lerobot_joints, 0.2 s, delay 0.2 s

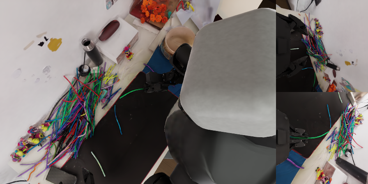R joints 9 -41 39 -139 -47 60 -32, 245 -49 37, 44 36 -82, 63 -78 0, 5. L joints 32 8 61 -141 0 44 -77, 272 446 233, 76 -29 -58, -38 -92 -3, 92. Camera 175 117 863, 11 -15 -98, -82 -57 0
{"right_j1.pos": 9.0, "right_j2.pos": -40.7, "right_j3.pos": 38.8, "right_j4.pos": -139.2, "right_j5.pos": -47.0, "right_j6.pos": 60.4, "right_j7.pos": -32.0, "right_grip.pos": 5, "left_j1.pos": 32.4, "left_j2.pos": 7.5, "left_j3.pos": 60.6, "left_j4.pos": -140.8, "left_j5.pos": 0.0, "left_j6.pos": 44.3, "left_j7.pos": -76.6, "left_grip.pos": 100}

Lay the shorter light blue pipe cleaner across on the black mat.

{"right_j1.pos": 9.0, "right_j2.pos": -40.5, "right_j3.pos": 38.9, "right_j4.pos": -139.1, "right_j5.pos": -47.0, "right_j6.pos": 60.4, "right_j7.pos": -32.0, "right_grip.pos": 0, "left_j1.pos": 33.8, "left_j2.pos": 8.1, "left_j3.pos": 54.7, "left_j4.pos": -140.9, "left_j5.pos": -1.1, "left_j6.pos": 44.1, "left_j7.pos": -71.4, "left_grip.pos": 100}
